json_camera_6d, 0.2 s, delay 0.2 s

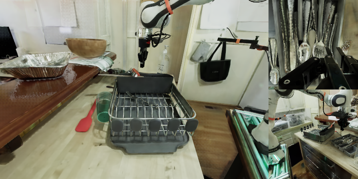R 53 -157 845, -5 91 42, -37 37 -85, 16. Camera 397, 3 -90 -44
{"arm": {"position": [0.053, -0.157, 0.845], "rotation": [0.926, 0.201, -0.320, -0.374, 0.369, -0.851], "gripper": 0.016}}

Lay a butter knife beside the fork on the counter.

{"arm": {"position": [0.070, -0.140, 0.902], "rotation": [0.922, 0.199, -0.332, -0.385, 0.384, -0.839], "gripper": 0.016}}
